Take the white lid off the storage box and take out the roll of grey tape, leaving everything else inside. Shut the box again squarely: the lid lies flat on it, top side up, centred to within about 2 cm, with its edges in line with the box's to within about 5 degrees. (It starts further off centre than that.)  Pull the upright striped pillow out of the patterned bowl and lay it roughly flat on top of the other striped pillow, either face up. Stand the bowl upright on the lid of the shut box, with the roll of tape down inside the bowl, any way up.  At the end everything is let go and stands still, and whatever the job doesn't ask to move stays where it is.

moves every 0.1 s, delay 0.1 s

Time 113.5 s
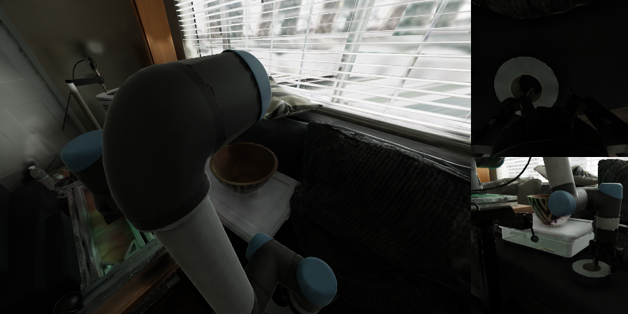C537 R533679281500600500549500413064

R500523499
R500524499
R500524499
R500524499
R500518499500500500460
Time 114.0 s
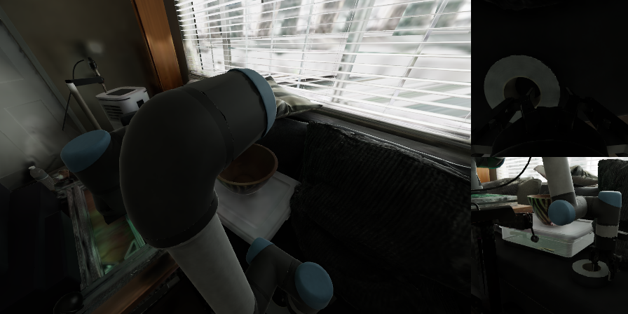C537 R533685281500600500549500413064

R500513499500500500460
R500507499500500500460
R500504499
R500502499500500500460
R499500499500500500460
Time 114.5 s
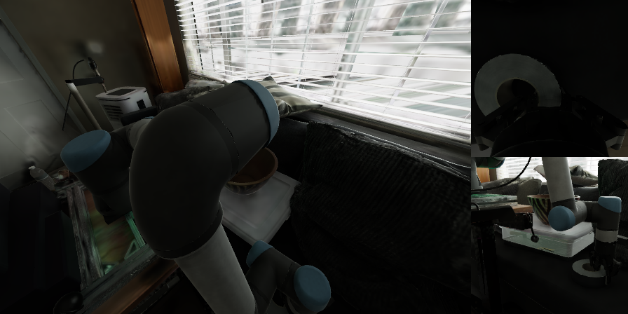C537 R533689281500600500549500413040

R499500499500500500460
R499500500500501500460
hold
hold
hold
hold
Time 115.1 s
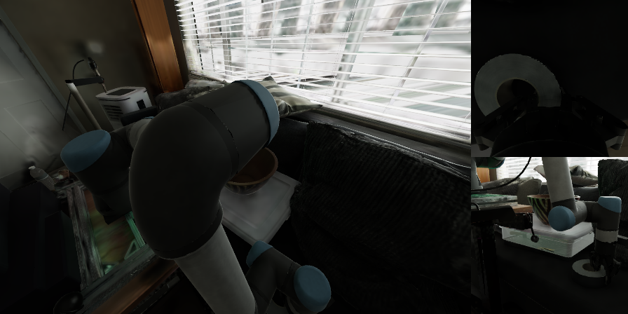C537 R533689281500600500549500413040

R499478500
R499455500
R500434501
R501418501
R500412508500499500490
R500430508
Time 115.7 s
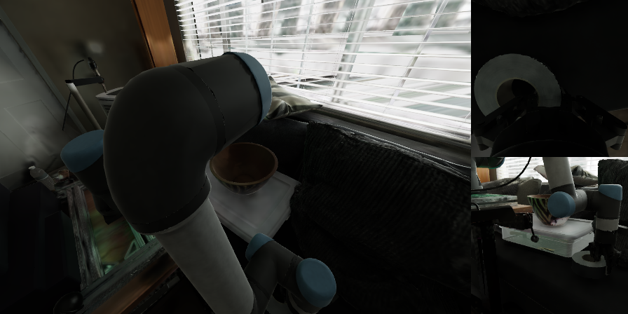C537 R533676281499600500548501412040

R499429514
R497431524499498499490
R495427534
R493425544499497499490
R491425551499497499490
